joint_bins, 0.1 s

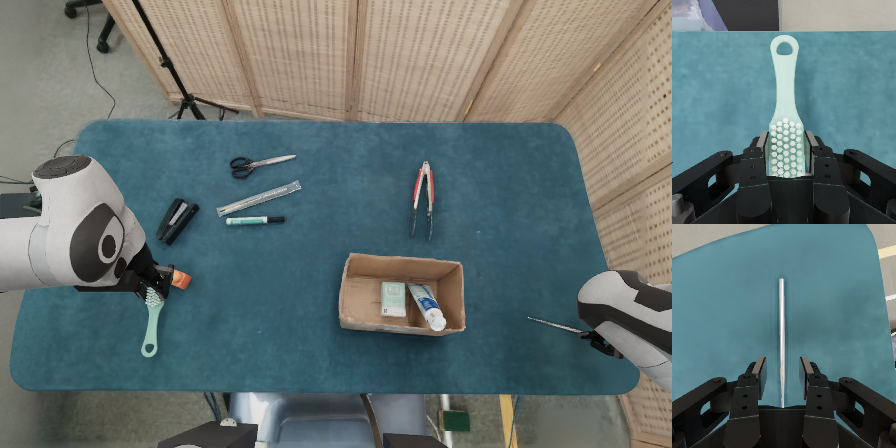R joints -33 10 -8 -145 3 155 14, 348 -554 73, 1 0 -100, -98 22 0, 30. L joints 10 0 4 -146 5 126 142, 351 347 119, -34 -2 -94, -6 100 0, 30. Camera 229 -33 852, 37 2 -93, 6 -100 0

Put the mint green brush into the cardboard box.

128 128 128 128 128 128 128 91 125 121 125 124 125 130 124 0
